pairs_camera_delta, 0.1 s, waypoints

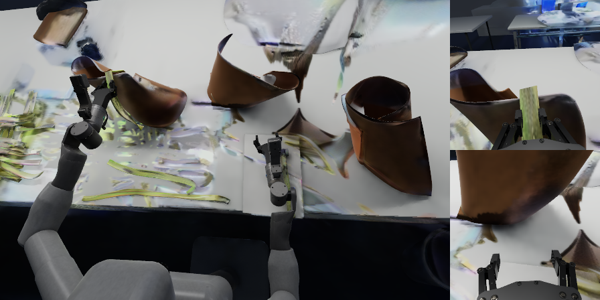R 168 -53 971, -5 -80 60, 99 -13 -9, 72. L -441 -252 915, -1 -82 57, 99 -9 -11, 23. Camera 1021, -15 -38 -91

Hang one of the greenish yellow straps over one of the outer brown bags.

L: position x=+1 y=+4 z=+12 rotation rx=-0.4 ry=+0.2 rz=-0.1 grip=-23
